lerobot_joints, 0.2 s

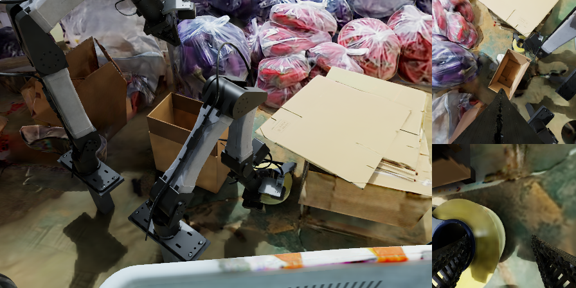R joints -6 136 43 27 20 66, 342 -256 42, 34 -39 -85, -93 -29 -24, 94. L joints -13 87 109 -86 11 37, 303 61 510, 37 -28 -88, -77 -63 -12, 0. Camera -252 -512 929, 55 44 -71, 62 -79 0
{"right_j1.pos": -6.0, "right_j2.pos": 135.6, "right_j3.pos": 42.6, "right_j4.pos": 27.2, "right_j5.pos": 19.9, "right_j6.pos": 66.1, "right_grip.pos": 100, "left_j1.pos": -12.6, "left_j2.pos": 87.3, "left_j3.pos": 109.2, "left_j4.pos": -86.0, "left_j5.pos": 11.5, "left_j6.pos": 37.2, "left_grip.pos": 0}

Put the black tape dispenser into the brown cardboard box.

{"right_j1.pos": -11.0, "right_j2.pos": 131.9, "right_j3.pos": 41.3, "right_j4.pos": 13.1, "right_j5.pos": 10.5, "right_j6.pos": 66.6, "right_grip.pos": 100, "left_j1.pos": -12.6, "left_j2.pos": 87.3, "left_j3.pos": 109.2, "left_j4.pos": -86.0, "left_j5.pos": 11.5, "left_j6.pos": 37.2, "left_grip.pos": 0}
